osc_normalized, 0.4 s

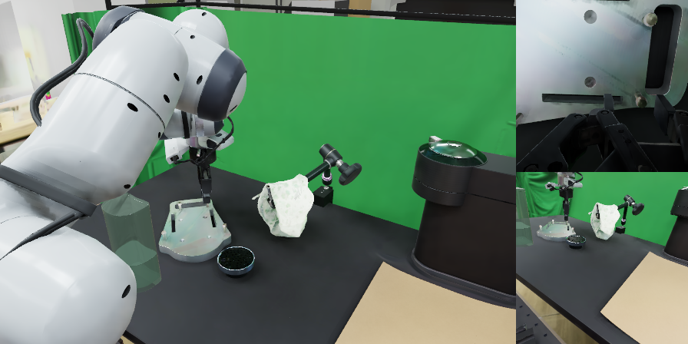R 599 374 68, -1 -1 -100, 63 78 -2, 40. Camera -87 -360 635, 71 55 -44, 62 -79 0

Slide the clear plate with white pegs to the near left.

[0.003, 0.005, -0.103, 0.000, 0.000, 0.000, 0.05]
